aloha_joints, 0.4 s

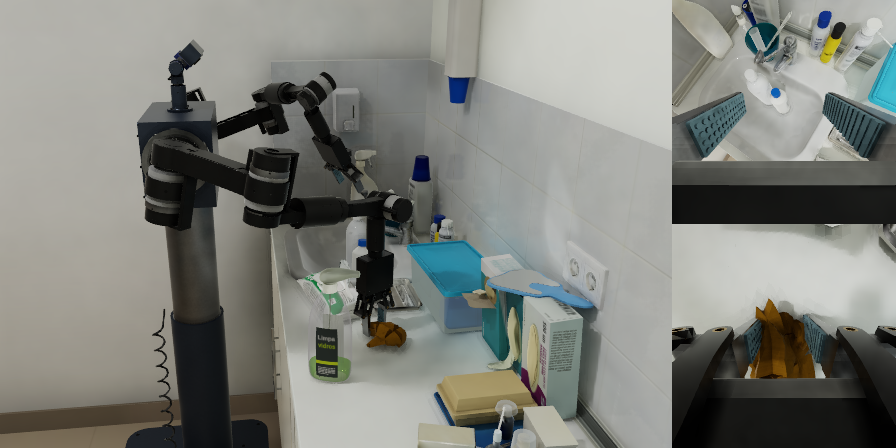R joints -11 54 -71 84 80 -86, 480 -297 19, 1 0 -100, 86 51 1, 43. L joints -21 94 -63 104 -107 88, 488 139 277, 43 36 -83, 52 -85 -9, 82. Camera 172 -1770 857, 13 93 -34, 99 -14 0
[-0.361, 1.643, -1.105, 1.822, -1.865, 1.543, 0.98, -0.198, 0.937, -1.236, 1.457, 1.399, -1.500, 0.51]

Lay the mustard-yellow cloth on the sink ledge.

[-0.361, 1.643, -1.105, 1.822, -1.865, 1.543, 1.00, -0.196, 0.935, -1.234, 1.462, 1.404, -1.502, 0.00]
